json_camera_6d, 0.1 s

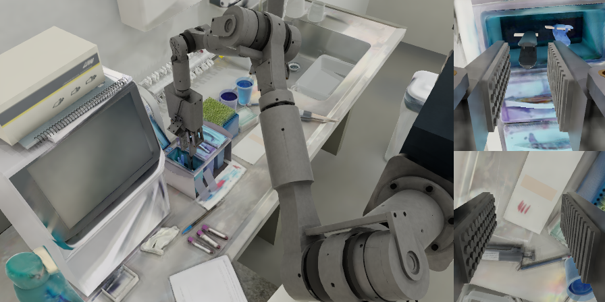R 119 -187 1118, 1 67 74, -97 -17 16, 41. L -107 -10 1083, -1 68 74, -76 -48 44, 23. Camera 961, 0 -68 -73
{"right": {"position": [0.119, -0.187, 1.118], "rotation": [-0.230, 0.720, -0.655, -0.973, -0.165, 0.161], "gripper": 0.041}, "left": {"position": [-0.107, -0.010, 1.083], "rotation": [-0.654, 0.554, -0.516, -0.757, -0.483, 0.440], "gripper": 0.023}}

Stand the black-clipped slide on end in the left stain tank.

{"right": {"position": [0.119, -0.187, 1.118], "rotation": [-0.231, 0.720, -0.655, -0.973, -0.166, 0.161], "gripper": 0.042}, "left": {"position": [-0.108, -0.020, 1.073], "rotation": [-0.651, 0.560, -0.512, -0.759, -0.485, 0.435], "gripper": 0.024}}
